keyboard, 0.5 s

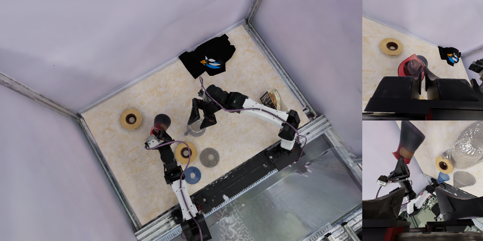R 68 1207 224, -72 62 -31, 67 74 -8, 90. L -99 1234 197, -38 21 90, 76 -48 43, 6. Camera 1441, 0 98 20, 100 0 0

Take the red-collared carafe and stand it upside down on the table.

R> a2 r7 w13 k4 e1 j1 L> d59 r13 w3 i11 q3 l5 x6
